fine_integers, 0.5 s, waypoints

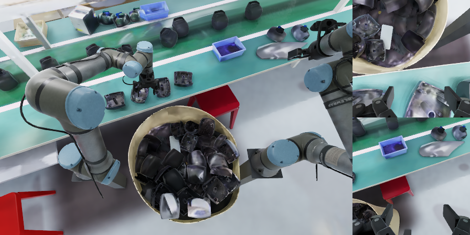R 367 -537 425, 47 0 -88, 0 -100 0, 88. L 388 177 104, -28 10 -96, -23 96 17, 88. Camera -239 13 1098, 43 -1 -90, -1 -100 0
36701,-53652,42484,30465,-27,7529,8759,38803,17733,10361,3691,-28458,-1975,8760

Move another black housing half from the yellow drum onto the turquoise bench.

36702,-53652,42483,30465,-26,7528,8760,33216,5042,12288,5422,-30882,-158,8760
